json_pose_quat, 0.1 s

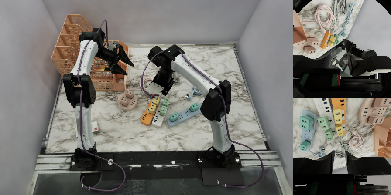R 331 -42 157, -9 16 -98, 52 85 9, 37. L 409 128 213, -2 -82 -58, 27 -56 78, 57. Camera -180 46 948, 50 -1 -87, -2 -100 0
{"right": {"position": [0.331, -0.042, 0.157], "rotation": [0.066, -0.267, -0.959, -0.068], "gripper": 0.037}, "left": {"position": [0.409, 0.128, 0.213], "rotation": [0.455, 0.880, 0.119, -0.071], "gripper": 0.057}}

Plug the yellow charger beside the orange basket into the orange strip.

{"right": {"position": [0.328, -0.046, 0.156], "rotation": [0.075, -0.272, -0.958, -0.060]}, "left": {"rotation": [0.455, 0.880, 0.118, -0.071], "gripper": 0.058}}
